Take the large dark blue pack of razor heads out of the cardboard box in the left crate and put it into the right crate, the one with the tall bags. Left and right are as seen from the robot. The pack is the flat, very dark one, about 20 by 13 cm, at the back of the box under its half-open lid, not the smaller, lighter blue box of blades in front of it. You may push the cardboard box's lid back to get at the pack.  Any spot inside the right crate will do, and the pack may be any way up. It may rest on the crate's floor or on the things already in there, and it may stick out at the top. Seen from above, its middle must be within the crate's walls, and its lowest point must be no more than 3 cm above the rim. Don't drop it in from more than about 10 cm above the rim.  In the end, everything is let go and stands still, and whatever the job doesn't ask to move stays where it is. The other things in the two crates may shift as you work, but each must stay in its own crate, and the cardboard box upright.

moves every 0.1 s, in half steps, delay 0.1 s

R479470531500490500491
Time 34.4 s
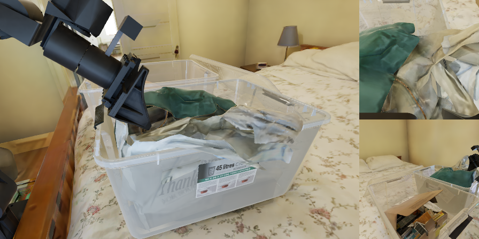C527 R479545341571567523530501405073

R459438560499482498491
R445432579499476498485
R442448572499478503494
R443478554495484509494
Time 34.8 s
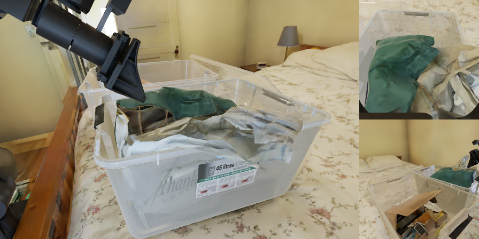C527 R474533355571561535544501410048

R445502553492486512496
R446514561493484510491
R451522568493484510500
R469526542493490510500
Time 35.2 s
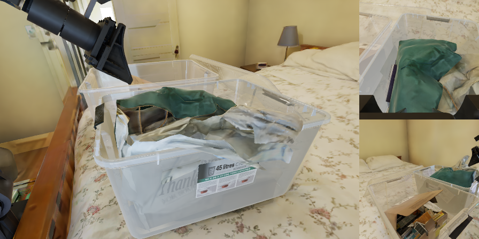C527 R465530366566561544555500416045

R473528543493492510491
R471526552494488507491
R464526566494484505500
R471522557495486504500
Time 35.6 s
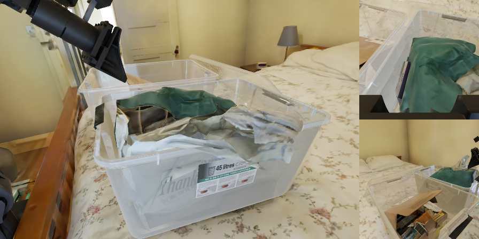C527 R459532375560563549563500422036

R478518558497488503492
R477516563498488501492
R472514576500484500500
R476514563500488500500
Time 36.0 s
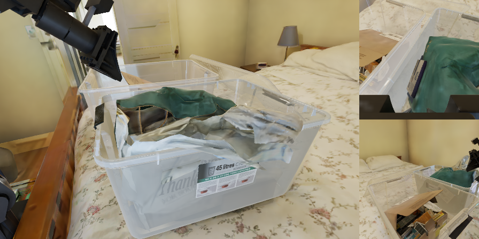C527 R453534385555564554571500429027

R480512564500488500491
R477512567500488500491
R472512580500484500500
R476514565500486500500
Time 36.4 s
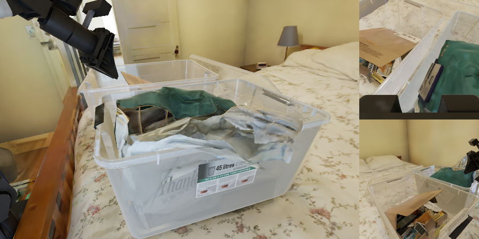C527 R449534394550564559576500435017

R478516564500488500491
R478516569500486500491
R471518583500484500500
R477518567500486500500
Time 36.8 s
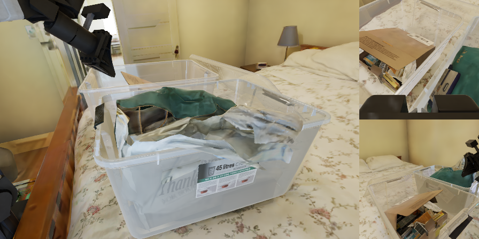C527 R443536406544563564583500444010

R479524566498488501500
R483526571498490501500
R479528586498488501500
R483528569498492501500
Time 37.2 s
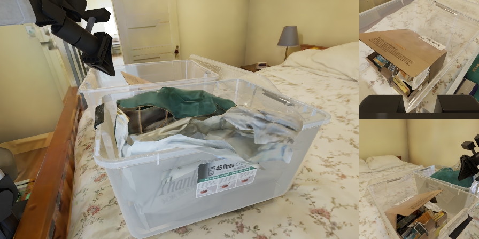C527 R440538417540563567586500450010

R484532566498492501500
R487532569498494501500
R485532585500494500500
R485532570
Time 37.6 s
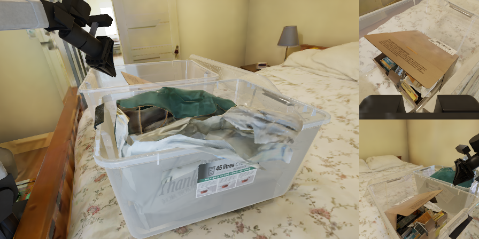C527 R437541428536563569589499454010

R485540566498494501490
R490544566498496501490
R492544576498496501500
R498566569
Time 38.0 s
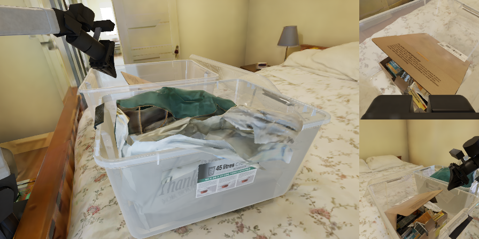C527 R435545437533562571591500457000

R506584557
R511578535
R528580529500502500500
R544584524502504499500
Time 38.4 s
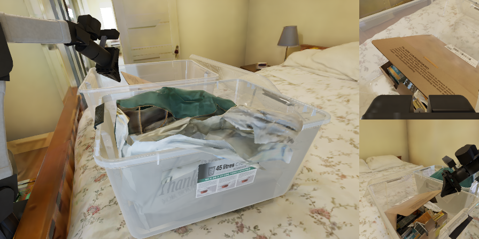C527 R435552445532562572591500459000

R561570530506506495500
R580552532510508493500
R586522532514508492500
R591502527515508489500
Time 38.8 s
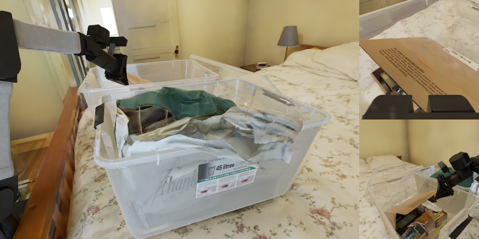C527 R442557449535557574590501457000

R597492527515510489500
R601492525514510487500
R597492520510510489500
R595490517510510489500
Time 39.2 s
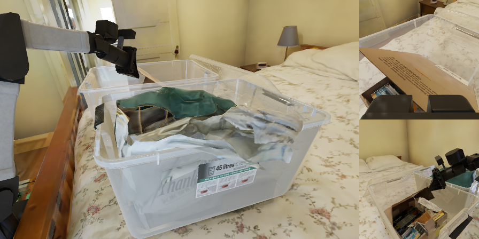C527 R455550454542544579588501453000

R595488517510510489500
R592486516510510489500
R594494519510510489500
R597502520512508488500
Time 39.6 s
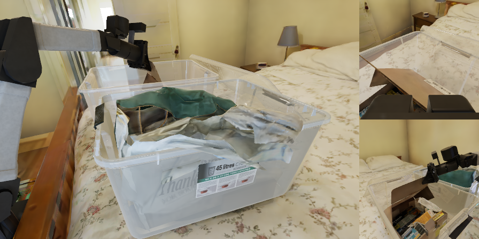C527 R467544457547536580586501449000

R603514520514508487500
R607528520512508488500
R611540518510508489500
R611546518510508489500
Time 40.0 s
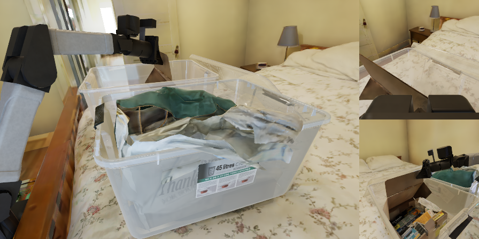C527 R482540462552522582584501446000

R586554512503506492514
R562560505497502497505
R507562490483496505507
R465558481473492514500
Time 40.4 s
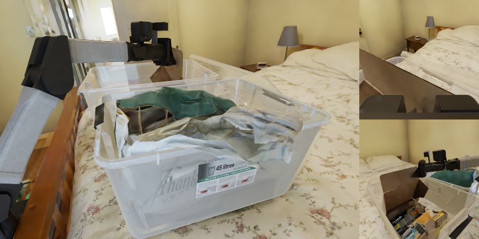C527 R491542463554516582583501445004

R456554480472492515507
R434552470466490517500
R416536468464488518500
R409526468466486517500
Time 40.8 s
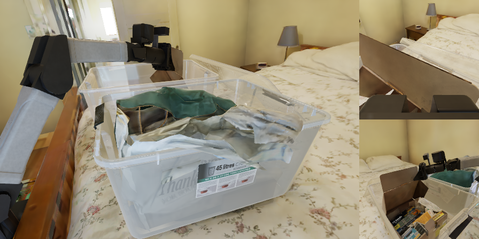C527 R488548460552528581584500446005

R403526469464480514511
R405540463459476512511
R430544466465480509507
R432558465461476506506
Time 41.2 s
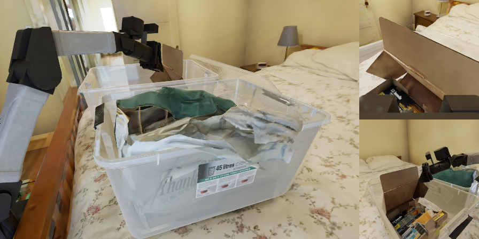C527 R475547458543541581589497454017

R426564463459472505506
R417566460453466503512
R406562461452462501507
R409556462453460499512
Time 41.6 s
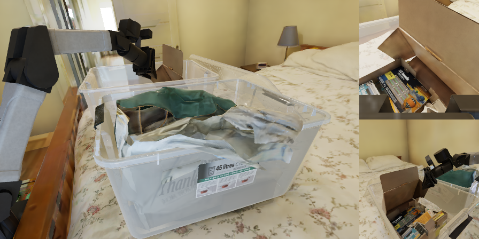C527 R466555455533555577594491466028

R416550463458458495507
R428544466462458488512
R439542470466458482507
R444546472469458479512
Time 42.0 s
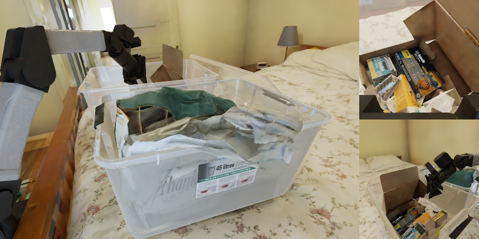C527 R454562452521567571598483487042

R447552473468458477507
R463540475476468485500
R468534477477472484506
R474532476480474485506
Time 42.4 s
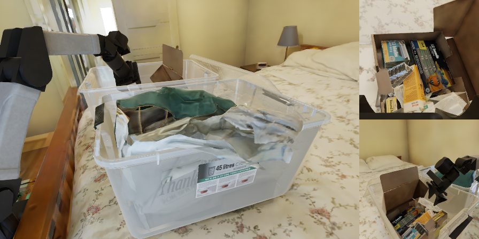C527 R447567451515573566596474507052

R472536475480474485505
R477526477484480488500
R478518481486482489507
R482510484489484490507
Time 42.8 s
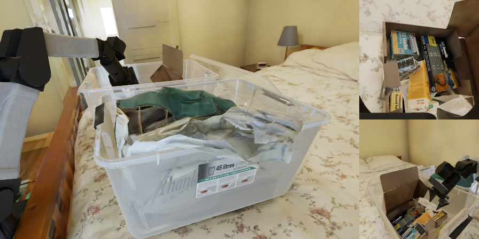C527 R444572450512577563593469520058

R485514481487486490505
R482516479487486490500
R482518479485486491500
R481522478484486489500
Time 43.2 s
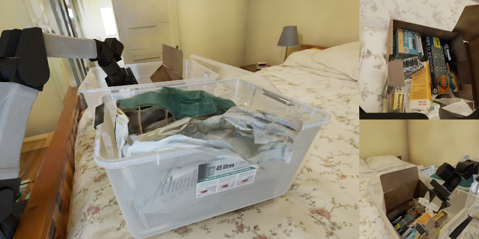C527 R441573450511578561590466528063

R485516481488490492500
R489516481489494494500
R494510481492496497500
R498508481492498497500
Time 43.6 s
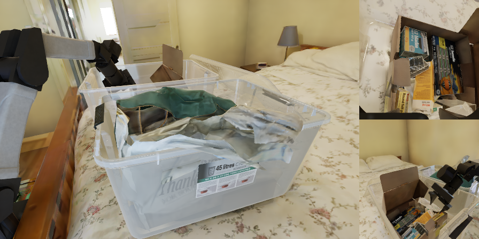C527 R440574450510579560588464532063

R496508482493498499500
R496506482493498499500
R497506484493500499500
R497502488
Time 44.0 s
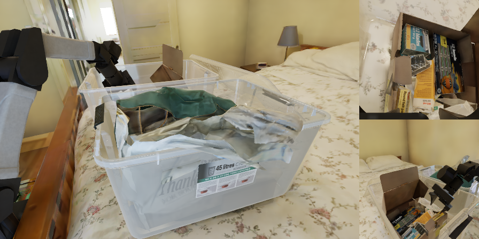C527 R440575448510581558587464534063

R498500495
hold
hold
hold
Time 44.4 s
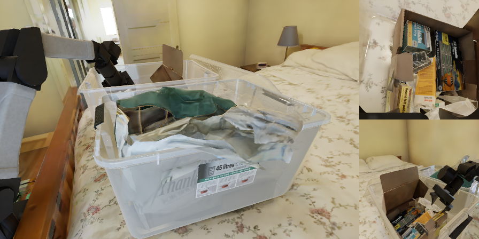C527 R440575447511581557587464534063

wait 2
R520486520501500497493
R540472537502500495493
R546470543503500492495
R552488549502500490496
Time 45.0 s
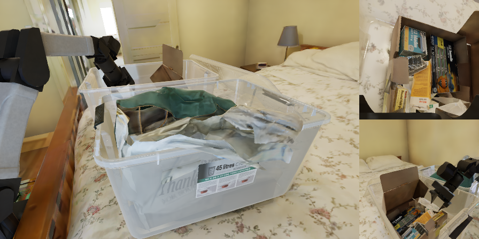C527 R441568451512579561586461534054

R562516536494502492492
R558534527491502495500
R564560520492502497500
R567582512490502498500
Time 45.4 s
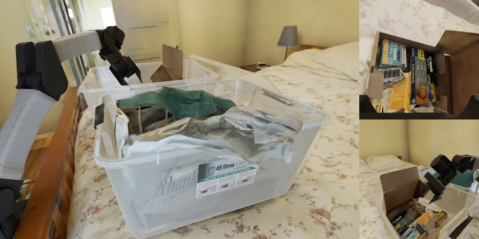C527 R449562460517574565583454531048

R551574512493502499500
R557580520497500499500
R563578529504500498500
R553562531505500498500
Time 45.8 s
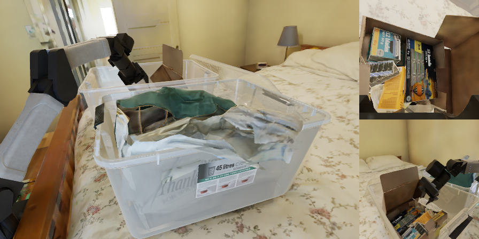C527 R457570460519576563583453531048

R551570530507500501500
R542576530506498504500
R533582529505498506500
R526598524502498510500
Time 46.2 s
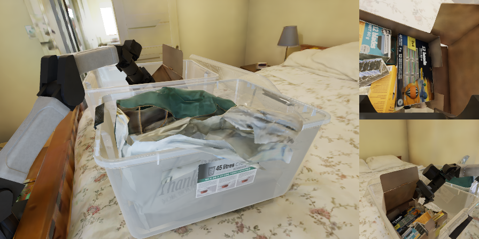C527 R462575462520574564583452529048

R513598514496498511500
R503588507496498511500
R490572502493500510500
R479564498490500511500
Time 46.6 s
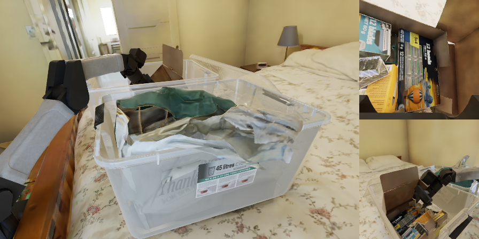C527 R463585463517576562584455531048

R475544498490500511500
R473540494488500512500
R474542496489500509500
R473550492489502509500
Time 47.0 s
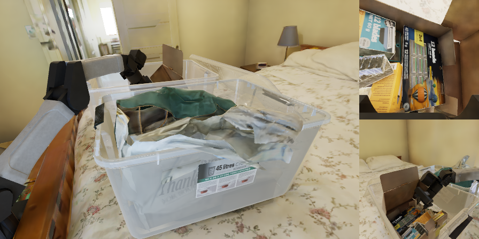C527 R462585462516577561584457532048

R476554491489502509500
R479552487489502509500
R489538494492502508500
R493536494494504507500
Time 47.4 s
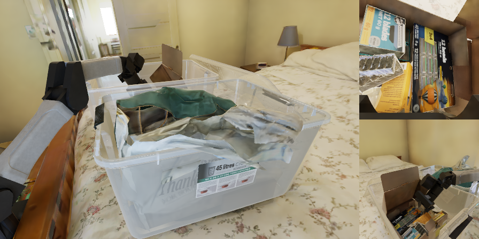C527 R458589461514580558585460534048

R495538494492504508500
R495538494492502508500
R496536495494502507500
R497538497494502507500
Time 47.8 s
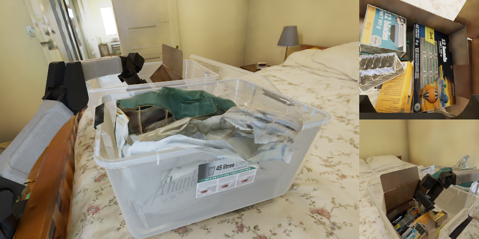C527 R458588461514581557585461534048

R497540497494502507500
R497540497494502507500
R495538498494502507500
R497538499495502504500
R497536497495502504500
R496532495495500504500
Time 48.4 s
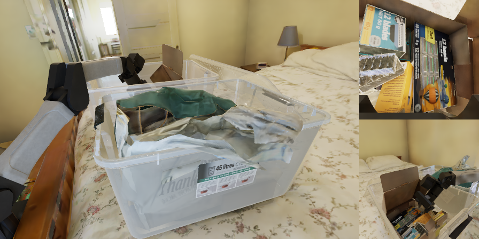C527 R458589461514581557586461534048

R496528495495500504500
R496526495495500504500
R496522495495500504500
R493520494495500504500
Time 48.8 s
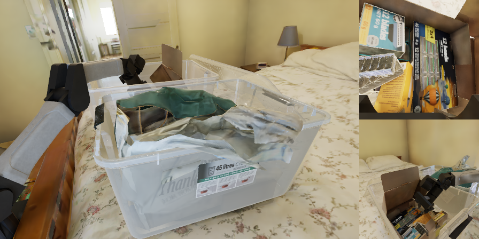C527 R459591462514581557586462533048

R492516492495498502500
R490510493
R489504496
R489500496
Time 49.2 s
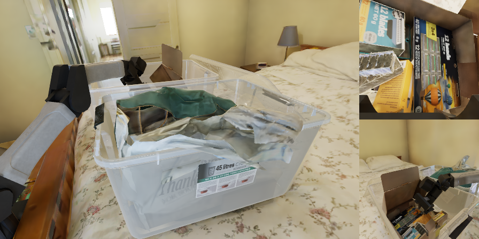C527 R459593461514581556587462533048

R489500496
R489500496
R490500498
R492500497
R492498497
R492498497
R493498499
R493498499
R495498498
R496496502
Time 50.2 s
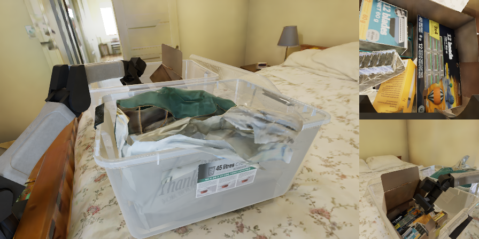C527 R458594460513583555587463534048

R499496503
R499494503
R499494503
R499496503
R499496503
R500496504
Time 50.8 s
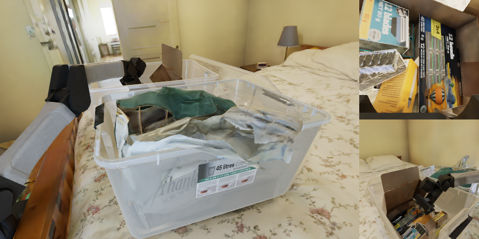C527 R458594460513583555587464534048

R506500508501500497495
R512506512502500495495
R519510518504500489500
R530510524509500485500
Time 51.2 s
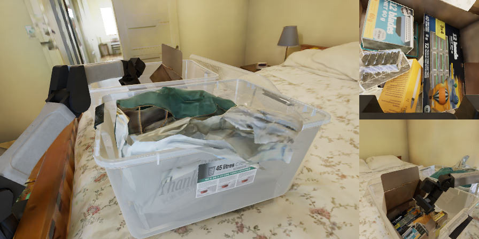C527 R457594459512584553586465536039

R532512523509502485500
R536512526508502479500
R537510525505502476500
R535508524505502478500
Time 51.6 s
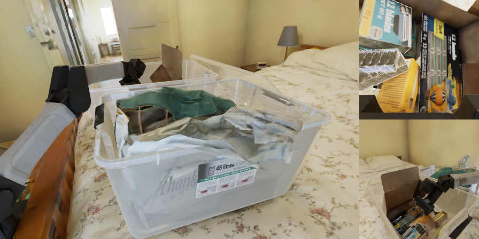C527 R458595460514583554584461537040

R535510524505500476496
R537512523504500474500
R540510526504500470500
R544508526504502465500
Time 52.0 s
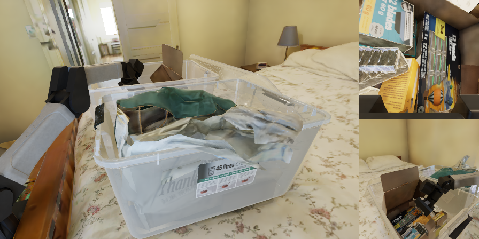C527 R459595461519583552580456541033

R544510526507504471500
R542510525509504476500
R542512525512506484500
R539512524512506488500
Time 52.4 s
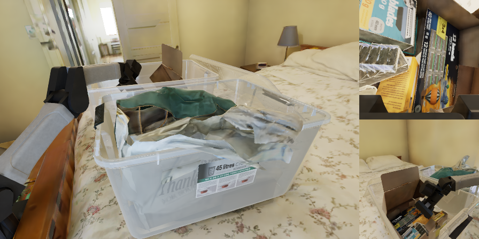C527 R460594461525583550576451543033

R535512524511506491500
R532512523511506491500
R532512523511506491500
R529512522512506492500
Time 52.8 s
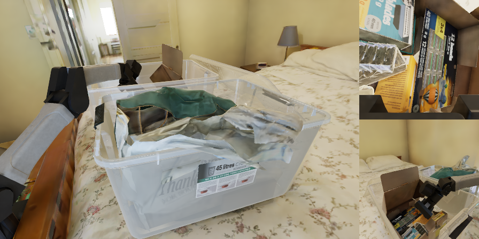C527 R461594461526582550575450543033

R529512522512504492500
R528512523512504492500
R527512521511504495500
R522510521511504495500
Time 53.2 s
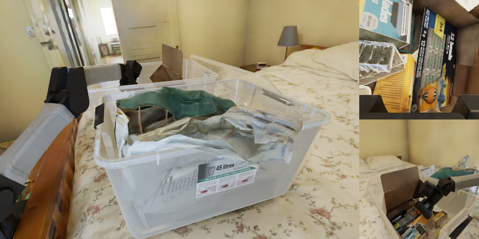C527 R461594461527582551574448543033

R522510521511504495500
R522510521511504495500
R520510520511504495500
R518510521510504498500
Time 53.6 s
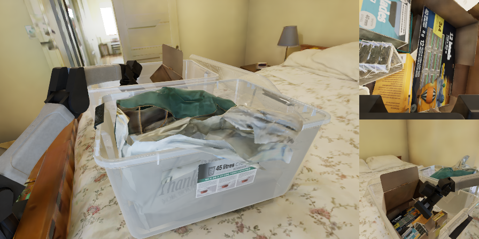C527 R462595462528581551574448542033

R515510519510504498500
R512500521510502498500
R507498521510502498500
R507498521510502498500
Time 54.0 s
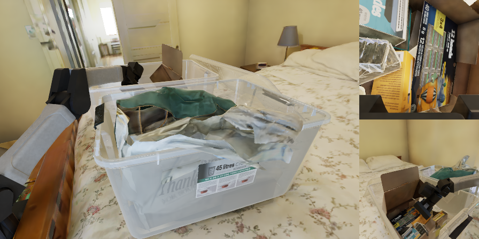C527 R464596461529581550574447542033

R506498519511500500500
R504498518511500500500
R504498518509500500500
R498496516509500500500
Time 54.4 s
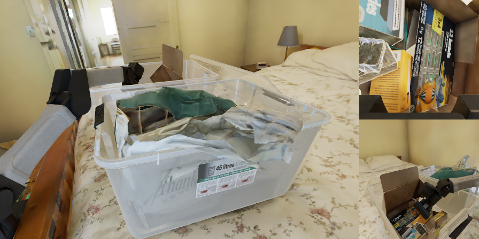C527 R465597462531580551574446540033

R495494513507498501500
R493494514507498501500
R492490512
R490488513
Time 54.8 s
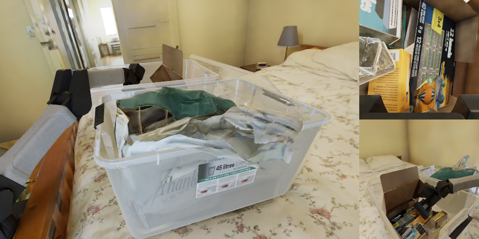C527 R466597462531580552574445540033

R490488511
R491488510
R491488510
R491488510
